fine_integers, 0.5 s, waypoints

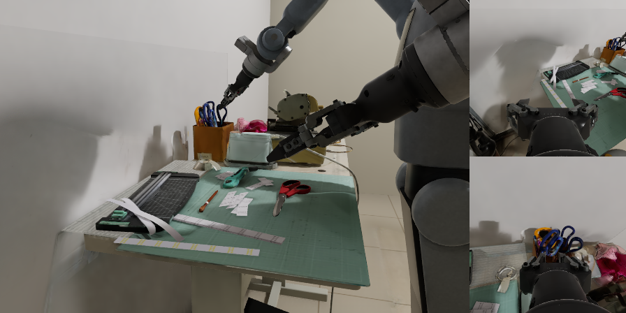R 618 -309 199, 63 -35 -70, -26 -94 24, 31. L 306 443 224, 76 -33 -56, -40 -92 0, 103. Camera 257 906 334, 25 -94 -24, -97 -26 0
61817,-30916,19851,26209,-2312,10164,3051,30566,44337,22367,25605,-5352,13710,10320

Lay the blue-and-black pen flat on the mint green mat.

63690,-25109,18500,22018,-2619,14409,1874,30566,44337,22367,25605,-5352,13710,10320
